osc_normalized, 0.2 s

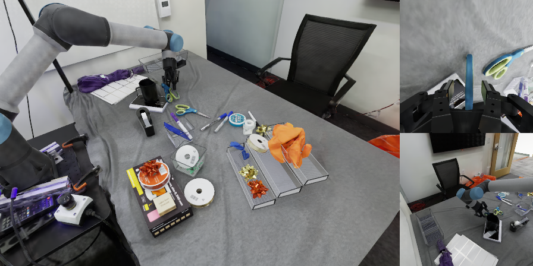R 673 171 58, -37 -56 -74, 27 -83 50, 42. Camera 270 -725 624, 39 62 -68, 82 -58 -6

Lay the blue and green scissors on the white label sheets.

[0.000, -0.003, 0.001, 0.000, 0.000, 0.000, 0.01]
